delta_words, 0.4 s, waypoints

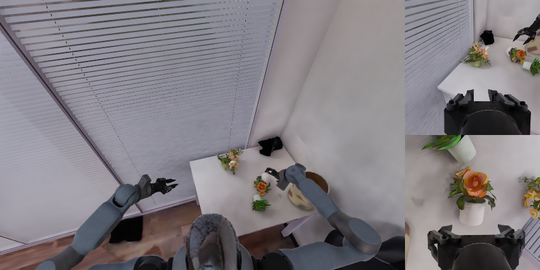R 435 1126 630, -11 88 47, -76 -38 53, 97. L -179 960 506, 62 60 51, 63 0 -77, 31. Camera 1240, -2 74 67, 100 3 0

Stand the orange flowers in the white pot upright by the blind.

R left 25 down 74 away 14 cw 6 open 1 L right 0 tipaway 0 open 1
